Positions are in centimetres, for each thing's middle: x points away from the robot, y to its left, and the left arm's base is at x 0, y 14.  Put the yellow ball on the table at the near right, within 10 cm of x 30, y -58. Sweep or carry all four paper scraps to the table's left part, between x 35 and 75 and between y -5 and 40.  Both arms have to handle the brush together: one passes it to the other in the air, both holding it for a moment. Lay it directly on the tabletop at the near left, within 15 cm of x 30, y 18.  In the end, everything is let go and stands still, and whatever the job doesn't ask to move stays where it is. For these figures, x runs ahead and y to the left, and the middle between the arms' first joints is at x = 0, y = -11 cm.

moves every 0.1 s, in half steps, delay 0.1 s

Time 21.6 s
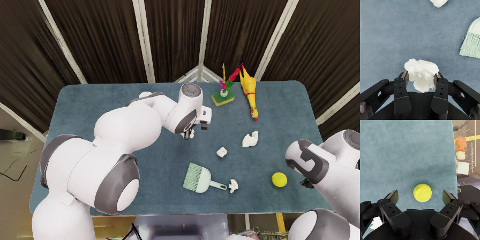C561 R621732317500600500484500401085e565599242 L506744367499600499488499401045e450617286

L433500487500482498490
L431500487500482498490
L435500489500484500490
L435500487502484500490
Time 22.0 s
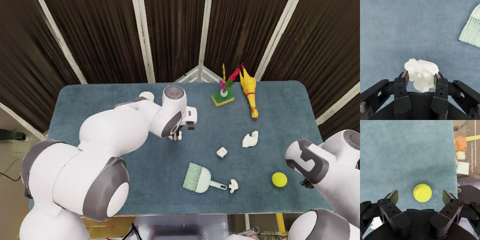C561 R621732317500600500484500401085e565599242 L489744365499600499503499400045e445612281

L435500487502484498490
L435500487502484498490
L433500487500484498490
L435508489500486498490
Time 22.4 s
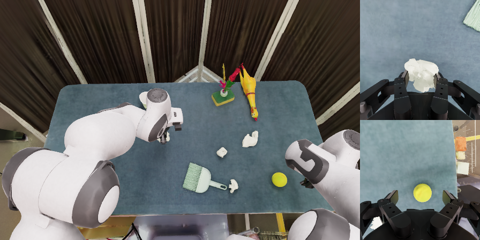C561 R621732317500600500484500401085e565599242 L477744362499600500514500401045e442610277

L437514489500488498490
L445532490500490500490
L456540493500494500490
L478532498
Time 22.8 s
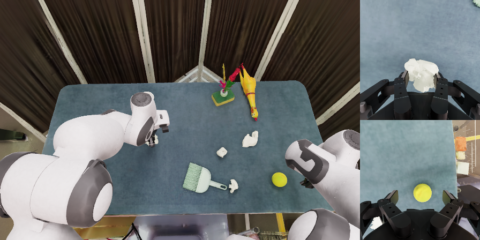C561 R621732317500600500484500401085e565599242 L464748360500600499522499403045e439609276

L488530501
L492528501
L492534501
L492532501
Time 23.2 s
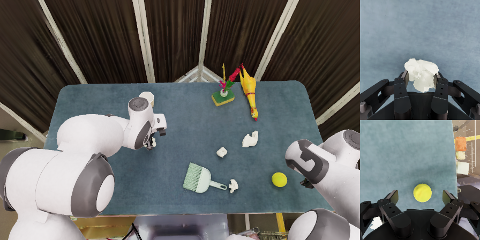C561 R621732317500600500484500401085e565599242 L462755359500600499523499403045e439611280

L496518504
L498512504
L498514504
L498518502
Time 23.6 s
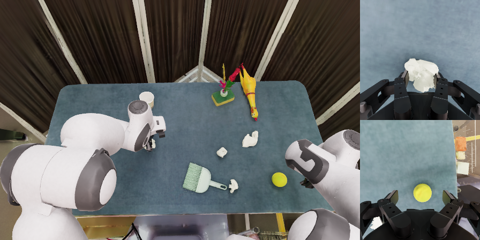C561 R621732317500600500484500401085e565599242 L461759359500600499522499403045e439613283

L498518504
L500514504
L500510504
L500506502502498500535
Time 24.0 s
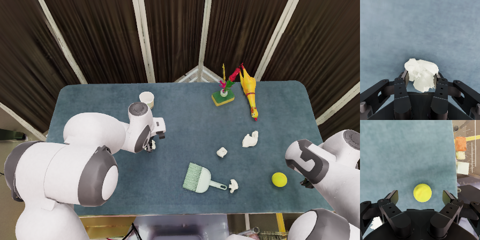C561 R621732317500600500484500401085e565599242 L461762359500600499522499403045e439614285

L498504504502498500535
L498502502502500500535
L500502502500500500527
L500502502500500500518
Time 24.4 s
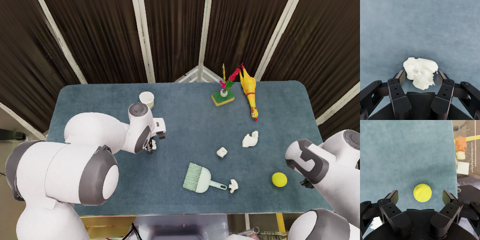C561 R621732317500600500484500401085e565599242 L461762359500600500523500403071e439615285

L500502502500500500509
hold
hold
hold
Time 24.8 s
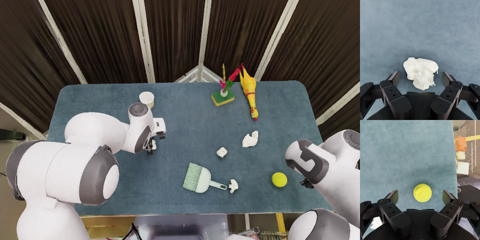C561 R621732317500600500484500401085e565599242 L461762360500600500523500403080e439614285

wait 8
L500474500
L500450500
L502428496
L505428492500498500500
L521440491500494500500
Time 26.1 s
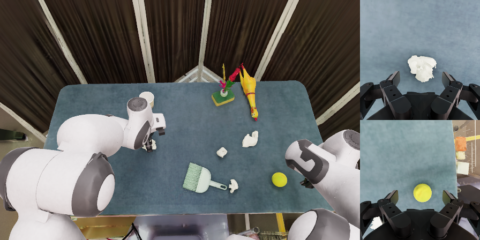C561 R621732317500600500484500401085e565599242 L461752360500600500523500403080e439610279

L533446492498490500500
L555462490498488500500
L563474491500488500500
L565494491500486502494
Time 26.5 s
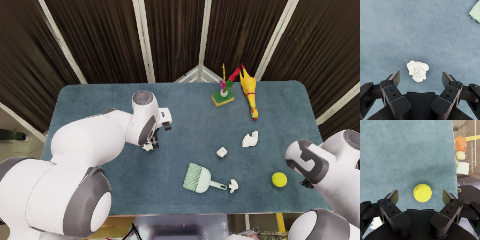C561 R621732317500600500484500401085e565599242 L472742359501600500531500405080e440607272

L565500491500486502494
L565502495500486502494
L565502495500486500500
L563502495500484502500
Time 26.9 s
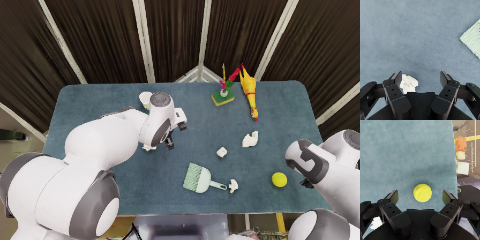C561 R621732317500600500484500401085e565599242 L486742357501600500541500409072e445608273

L565502495500484502500
L567502493500484502500
L567502495500484502500
L563502495500484502500
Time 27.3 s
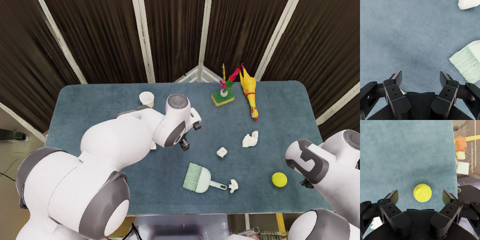C561 R621732317500600500484500401085e565599242 L499743356501600500550500413072e449610275

L564502497500484502500
L565502495500486502500
L565500495500486502500
L565502495500484500500
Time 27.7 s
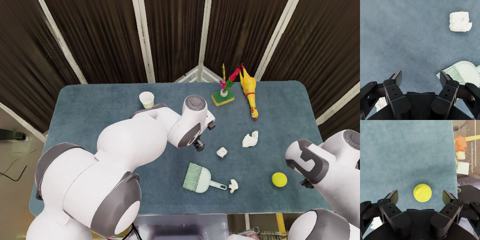C561 R621732317500600500484500401085e565599242 L513743354500600500559500420072e454613278

L565502495500484502500
L564502497500484502500
L564500497500486502500
L562500497500486502500
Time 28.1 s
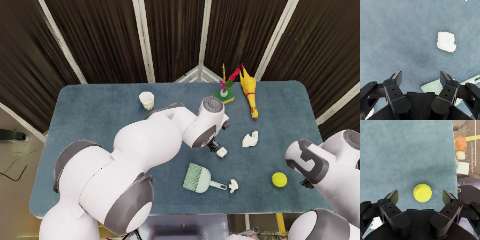C561 R621732317500600500484500401085e565599242 L527744353501600500568499427072e460617280

L560502496500486502500
L538502501502492502500
L528500500502494502500
L524500500500492502500
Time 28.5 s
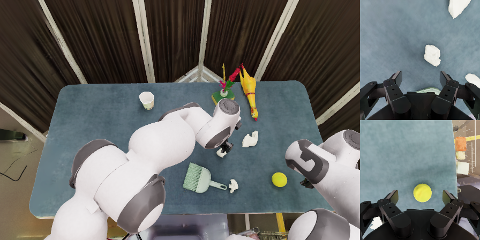C561 R621732317500600500484500401085e565599242 L539744352500600500574500432072e466621281

L536498499500494500500
L530500498
L518500501500496502500
L512500501
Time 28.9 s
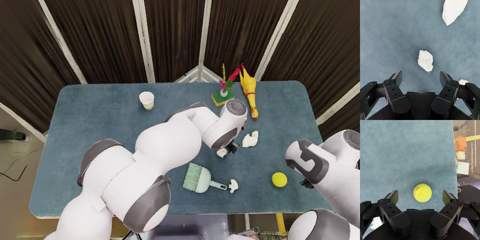C561 R621732317500600500484500401085e565599242 L545744351500600500576499435072e469623282

L516500501500496502500
L514500499
L510498501
L510498501502496500500
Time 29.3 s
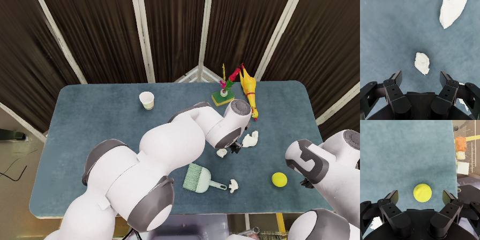C561 R621732317500600500484500401085e565599242 L548745351500600499577500436072e470624282

L510498501
L504500502
hold
L498500504
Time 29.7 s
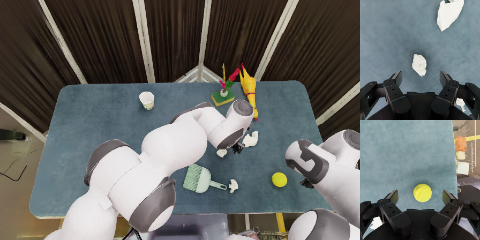C561 R621732317500600500484500401085e565599242 L550745351500600500578500437072e471625282

hold
hold
hold
hold
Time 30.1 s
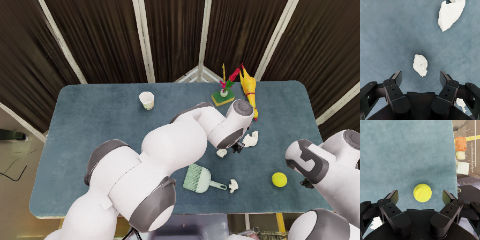C561 R621732317500600500484500401085e565599242 L550745351500600500578500437072e471625282

L498518500
L496536500
L498552502
L498556502
L498552502
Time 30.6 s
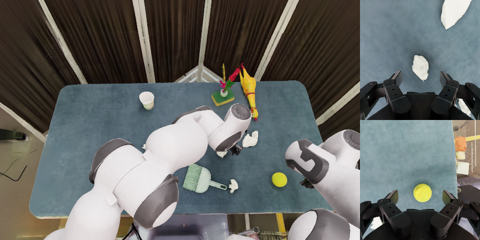C561 R621732317500600500484500401085e565599242 L549754351500600500578500437072e473629285

L500552502
L502542502
L502532502
L500512502500500500460
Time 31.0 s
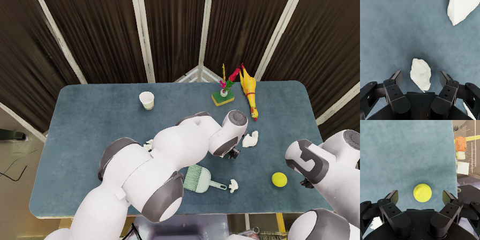C561 R621732317500600500484500401085e565599242 L549763351500600500578500437072e475633287

L500502504500500500460
L500496502500500500460
L500498500500500500460
L498500500500500500460
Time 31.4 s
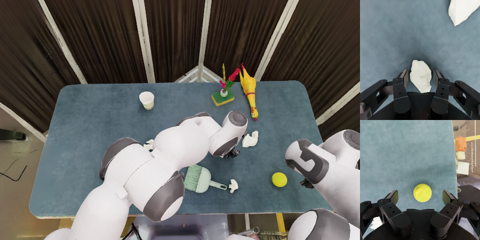C561 R621732317500600500484500401085e565599242 L549763351500600500578500438044e476634287

L498500500500500500460
L498500500500500500467
L500500500500500500467
L500500500500500500467
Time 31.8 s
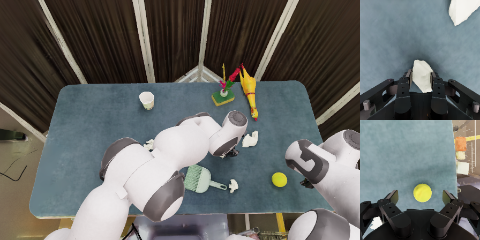C561 R621732317500600500484500401085e565599242 L549763351500600500578500438032e475633287

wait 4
L500482500
L500464500
L494442498
L492434497
L486442497
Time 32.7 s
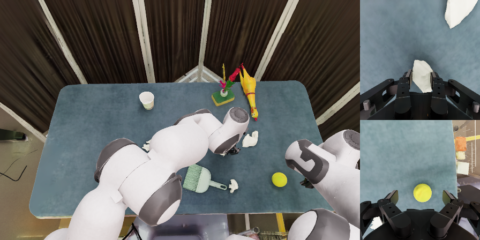C561 R621732317500600500484500401085e565599242 L549753351500600500578500438032e473629285

L484450499
L488474499
L496492498
L502504498
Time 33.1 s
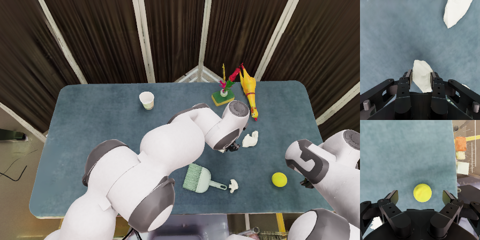C561 R621732317500600500484500401085e565599242 L546746351500600500578500438032e470624282

L502504500
hold
hold
hold
hold
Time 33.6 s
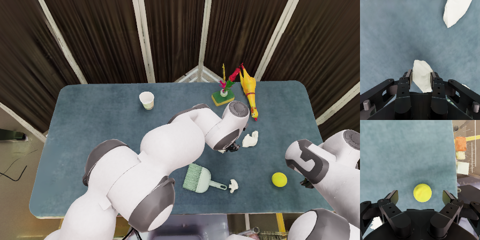C561 R621732317500600500484500401085e565599242 L546747351500600500578500438032e470624282

hold
L477494506
L457488515
L436486521
L434488521
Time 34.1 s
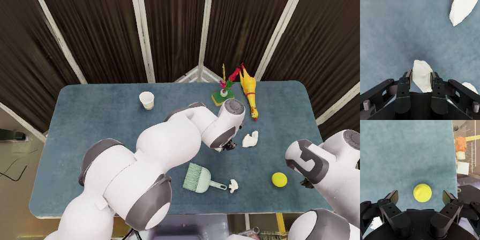C561 R621732317500600500484500401085e565599242 L541746354499600500578500438032e468623282

L436496519
L436496519
L434496521
L434496519500498500490
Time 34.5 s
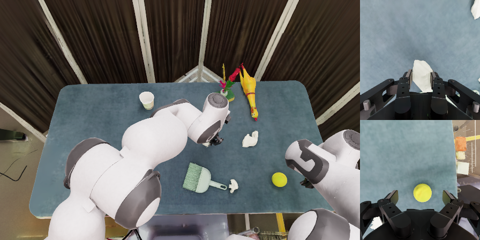C561 R621732317500600500484500401085e565599242 L525744359499600500578500438032e462619282

L436500519
L436500519
L436498521
L434498521
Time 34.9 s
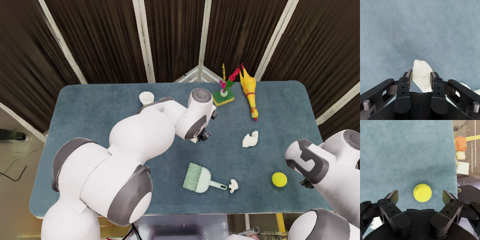C561 R621732317500600500484500401085e565599242 L514745363499600499579500438032e457617282

L436498521500498498490
L436500519
L434498519
L436498519
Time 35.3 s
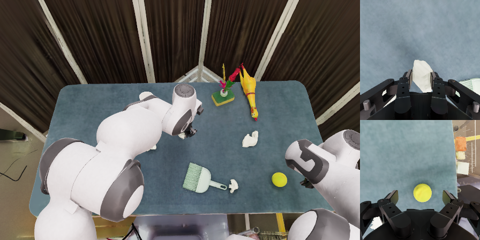C561 R621732317500600500484500401085e565599242 L500745368500600499579500439032e453616283

L436498519
L436500519
L436498521
L436498521500498500490
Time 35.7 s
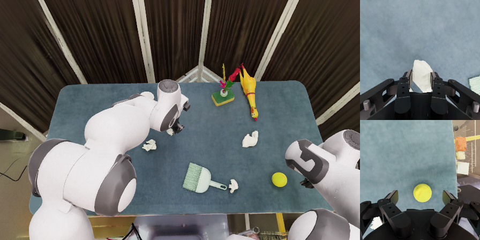C561 R621732317500600500484500401085e565599242 L486745373500600499579500439032e449615284

L436498521
L436498519
L438504522
L438512522
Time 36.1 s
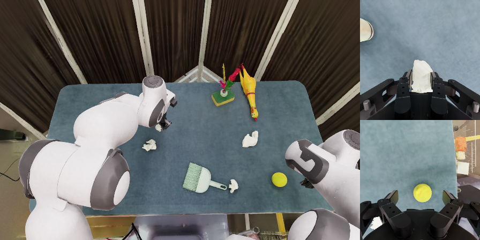C561 R621732317500600500484500401085e565599242 L472745378499600499580500440032e445615285

L446530520
L457542517
L479530511
L492526505
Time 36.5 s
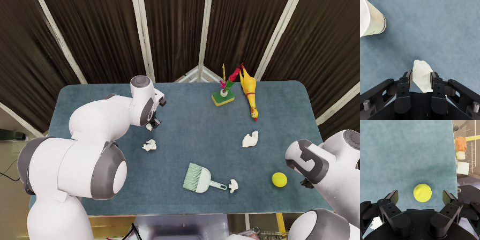C561 R621732317500600500484500401085e565599242 L461752381499600499580500440032e442618289

L496524504
L492534503
L492530505
L496514504
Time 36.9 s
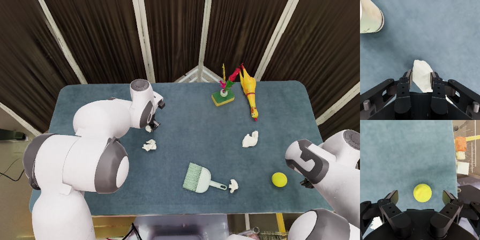C561 R621732317500600500484500401085e565599242 L460757382499600499580500440032e442621292

L500510502
L500512500
L500516502
L500516502
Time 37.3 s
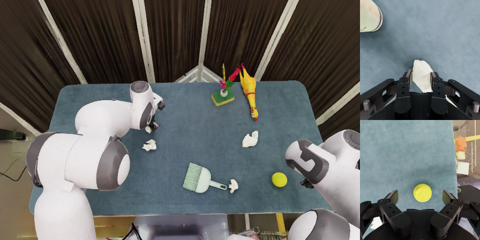C561 R621732317500600500484500401085e565599242 L460759382499600499580500440032e442622294

L500514502
L500512500
L500504502502498498528
L500500502502498498528
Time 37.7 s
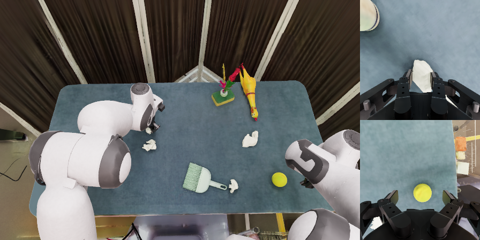C561 R621732317500600500484500401085e565599242 L460762382500600499580500440032e443624295

L498498500500500500528
L498500498500500500521
L500498498500500500512
hold
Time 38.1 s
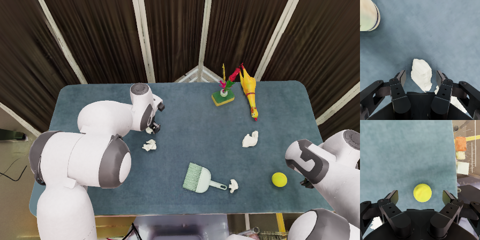C561 R621732317500600500484500401085e565599242 L460762382500600499580500440059e443624295

hold
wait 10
L500474500
L500450500
L502428496
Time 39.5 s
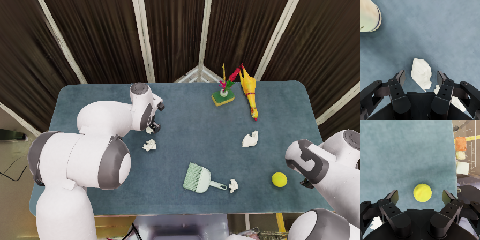C561 R621732317500600500484500401085e565599242 L460759382500600500580500441061e443622293

L507430492
L521444482
L534450474
L547468463
